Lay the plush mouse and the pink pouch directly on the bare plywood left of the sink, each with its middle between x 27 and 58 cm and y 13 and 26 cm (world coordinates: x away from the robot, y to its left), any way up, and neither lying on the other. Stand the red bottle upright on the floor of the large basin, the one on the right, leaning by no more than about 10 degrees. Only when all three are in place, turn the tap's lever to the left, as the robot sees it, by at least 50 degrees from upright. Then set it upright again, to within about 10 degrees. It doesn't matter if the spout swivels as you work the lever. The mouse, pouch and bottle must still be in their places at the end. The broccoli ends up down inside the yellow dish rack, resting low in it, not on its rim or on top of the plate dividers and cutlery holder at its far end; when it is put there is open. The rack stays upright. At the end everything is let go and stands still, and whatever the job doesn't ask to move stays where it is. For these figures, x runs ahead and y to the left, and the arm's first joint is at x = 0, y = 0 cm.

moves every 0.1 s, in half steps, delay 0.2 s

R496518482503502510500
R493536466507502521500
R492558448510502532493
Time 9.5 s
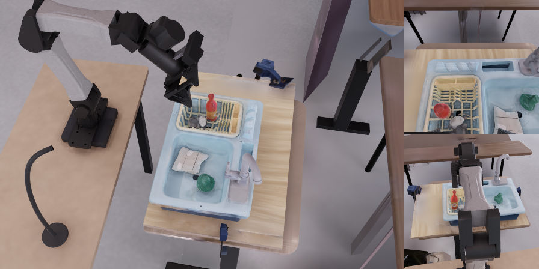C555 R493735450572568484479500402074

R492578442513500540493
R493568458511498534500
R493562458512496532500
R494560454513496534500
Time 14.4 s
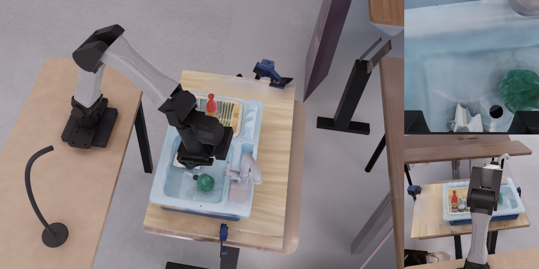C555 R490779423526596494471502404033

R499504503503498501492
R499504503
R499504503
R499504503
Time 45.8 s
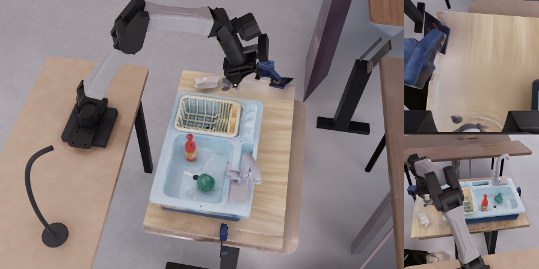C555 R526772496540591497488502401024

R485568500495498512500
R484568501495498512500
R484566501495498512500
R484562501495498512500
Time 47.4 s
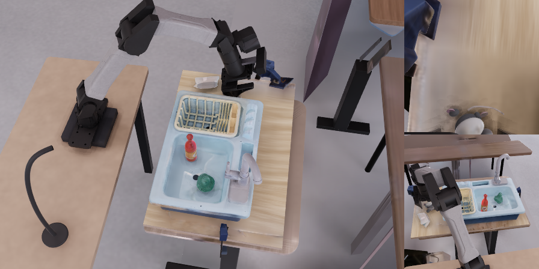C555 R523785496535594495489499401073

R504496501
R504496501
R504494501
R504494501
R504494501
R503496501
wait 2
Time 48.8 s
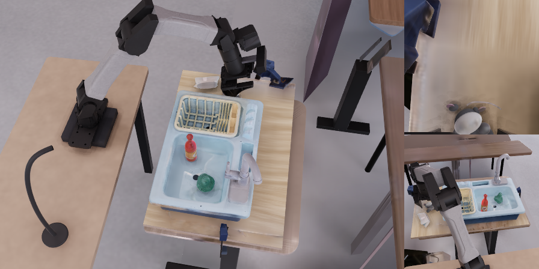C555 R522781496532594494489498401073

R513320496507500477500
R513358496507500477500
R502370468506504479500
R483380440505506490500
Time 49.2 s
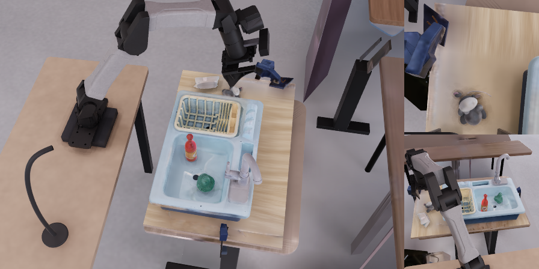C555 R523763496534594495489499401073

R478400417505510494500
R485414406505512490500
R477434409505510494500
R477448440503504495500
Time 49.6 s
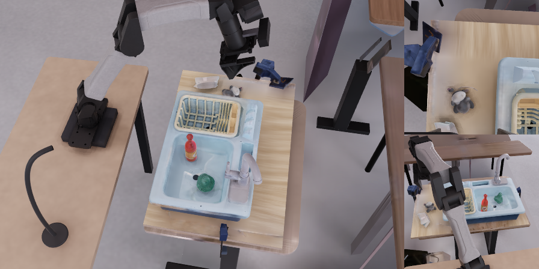C555 R521750488535593493483499401073

R477456442505504496500
R473458435505506496500
R466460419506508498500
R470462432503508497500
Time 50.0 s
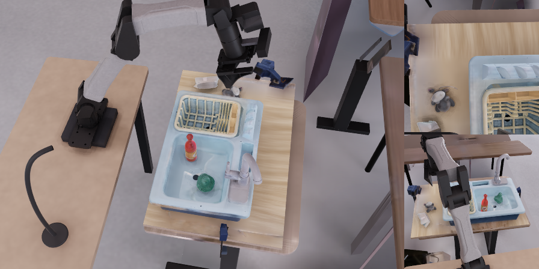C555 R519747476532594491477499403073

R464474434504506499500
R462484432502506499500
R457490425503506501500
R467486437501506497500
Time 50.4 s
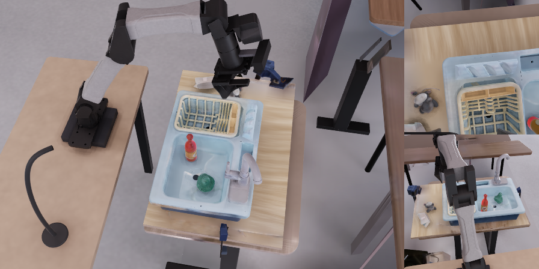C555 R515745463530595489470499405073

R469488436499504490500
R469492436497504484500
R459494425496504482500
R462490439498504486500
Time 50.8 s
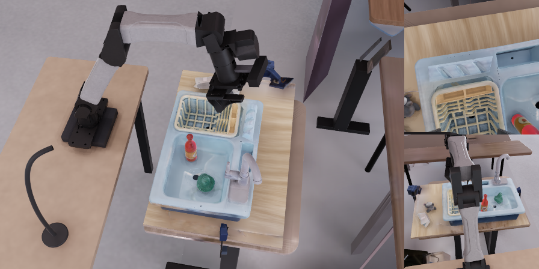C555 R513747453530594487464498407073

R460494439496504489500
R463502438496502487500
R459508429496504487500
R461502443497502490500
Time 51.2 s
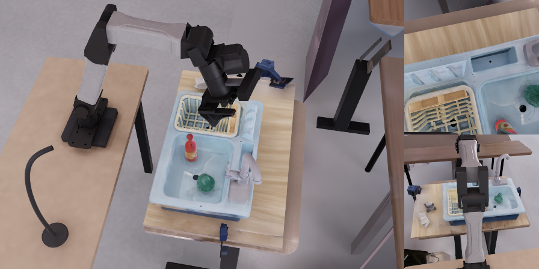C555 R510748442536592482459498409073

R461502445497502490500
R467506441496500487500
R461512431495502485500
R462506447497500490500
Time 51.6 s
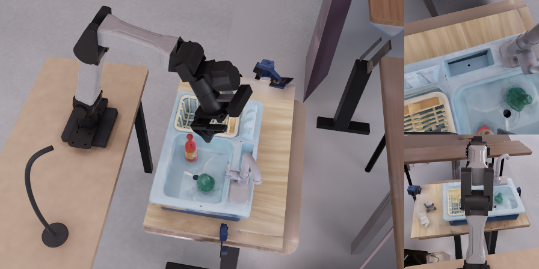C555 R506752431540589478455498411073

R462508453497500490500
R470506457496498489500
R467508456496498489500
R468506460497500490500
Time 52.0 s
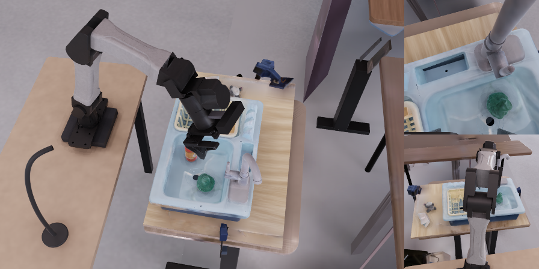C555 R503756420543586474451498413073

R471502469498498492500
R476496478499498492500
R478494484498496492500
R479494486498498492500
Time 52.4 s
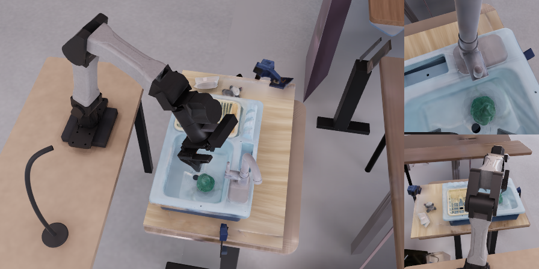C555 R500759413545585472449499414073

R480494490498498492500
R482492489498498492500
R479492488498498492500
R480490490498498492500
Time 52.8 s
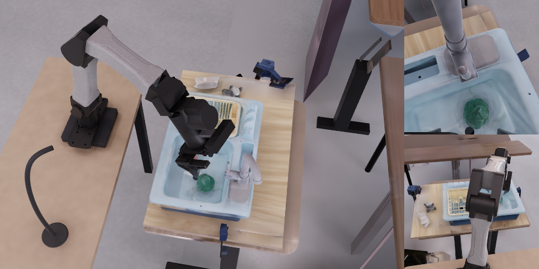C555 R499761410546584471448499415073

R482488495498498494500
R485486499498496494500
R486484502498496494500
R486484502498496494500
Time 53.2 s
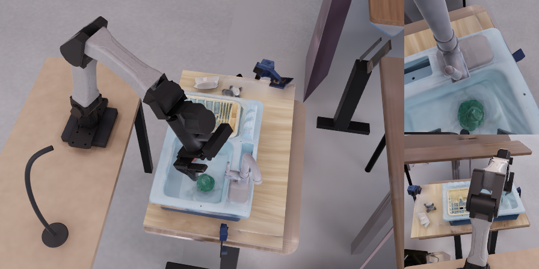C555 R498762408547583470447499415073

R486484502498498494500
R486484502498498494500
R490486501
R494492500
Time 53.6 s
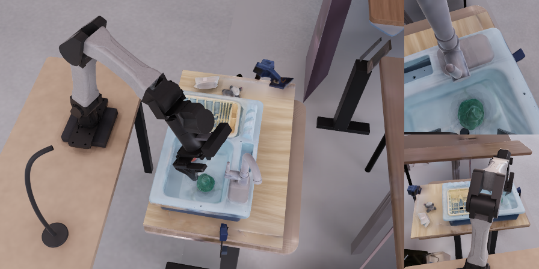C555 R497761408548583470448499415073

R496502501
R498504501
hold
hold
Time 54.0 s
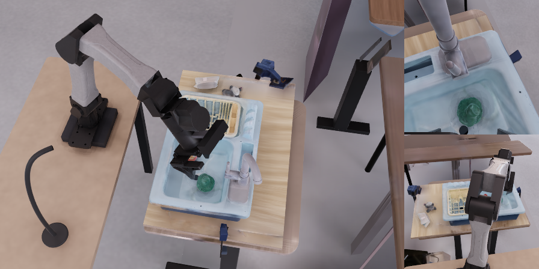C555 R496759408549582470449500414073

hold
R509520495
R516542491
R518570490
R518600490507500508500
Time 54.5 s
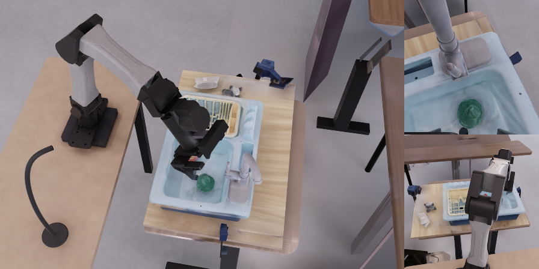C555 R498759407551580469449500414073

R511602496508500512500
R504592501508500512500
R504576501507500508500
R506556500504500507500
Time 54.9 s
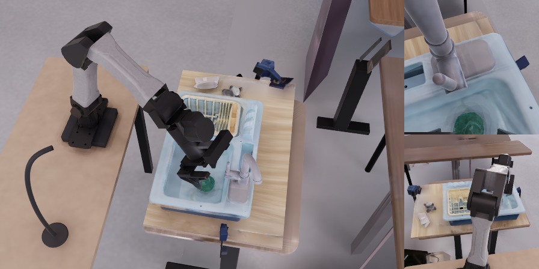C555 R501768405552580469449500414073

R499552504507500508500
R497544505507500508500
R499538504504500507500
R497538505504500507495
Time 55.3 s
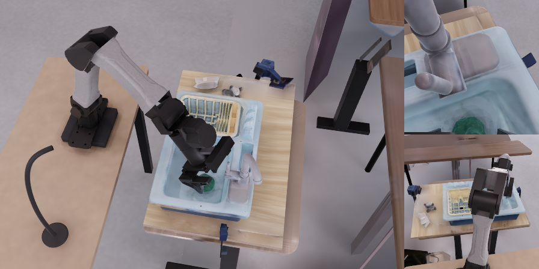C555 R502773404552580469449500414073

R497538505504500507495
R496538508507500508490
R497534505507500508490
R497528505504500507490
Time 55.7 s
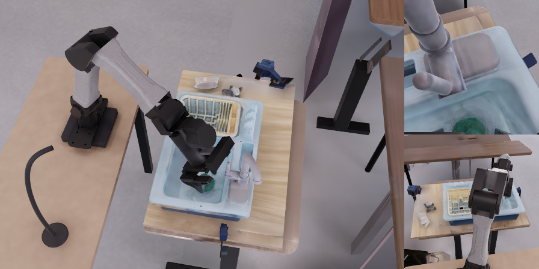C555 R502773404552580469449500414065

R499514504503500503490
R501502502501500502495
R501500502500500500490
R501500502500500500490
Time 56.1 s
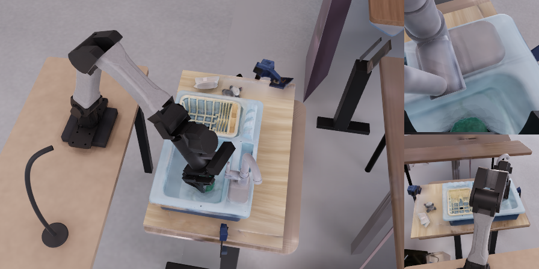C555 R502777405550582470449500414046

R502500499500500500490
R502500499500500500495
R502500499500500500495
R502472499500500500495
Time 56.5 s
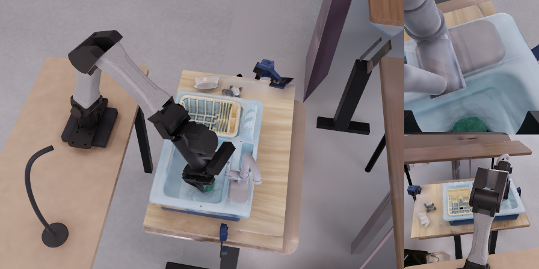C555 R501777405549582471449500414040

R501446497500500500505
R505422496
R517402488493500490500
R520414485491500486500
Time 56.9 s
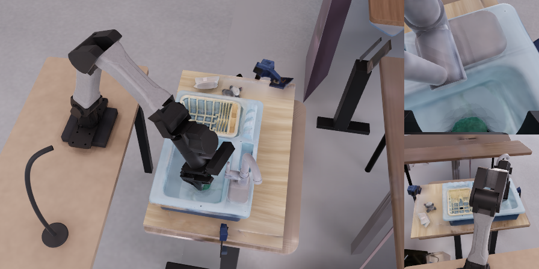C555 R499776406545585474449501414040

R517430488491500486500
R514442491492500488500
R513446494492500488500
R514444491492500488500
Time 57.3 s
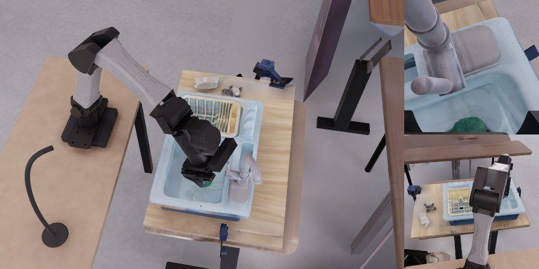C555 R500772406545585474449501414040

R514444491492500488500
R512450492492500488500
R507466496495500491500
R504488499
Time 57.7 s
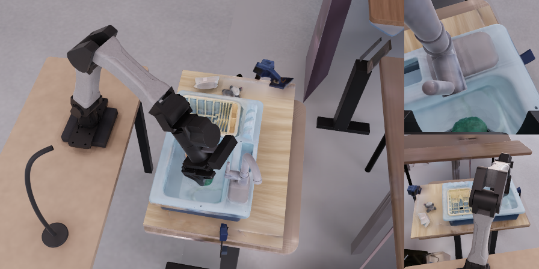C555 R501768405547584472449500414040

R502504499
R502508499
R500508500
R500508500
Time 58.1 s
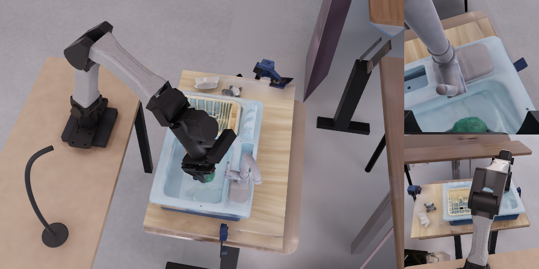C555 R502764405550582471449500414040

R500508500
R500508500
R501508502
R500508500
R498508501
R498508501
R499482503
R499454503
R500416515
R504388526
R500388559497492499500
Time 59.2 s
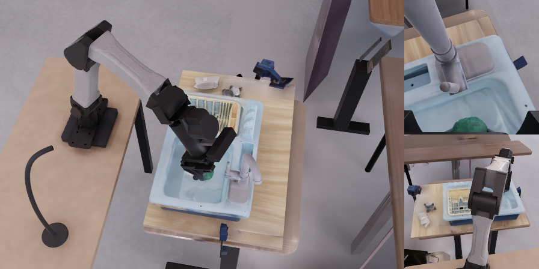C555 R501761405548583472449501414040

R499390589496482501500
R496414598496480499500
R495438590495482497500
R486460582496484501500
